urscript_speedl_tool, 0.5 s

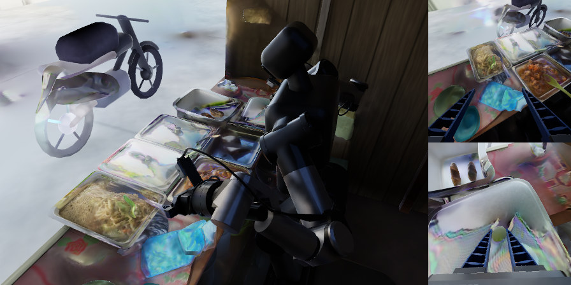R 308 800 1472, -45 81 36, 65 3 76, 31. L -101 637 614, -56 57 60, 75 4 65, 101. Camera 926, 0 58 82, 100 0 0

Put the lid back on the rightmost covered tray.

speedl(in_tool([0.120, -0.051, 0.002, 0.00, 0.00, 0.00]), a=5) # right
rq_move(255) # right
speedl(in_tool([0.000, 0.000, 0.000, 0.00, 0.00, 0.00]), a=5) # left
rq_move(0) # left
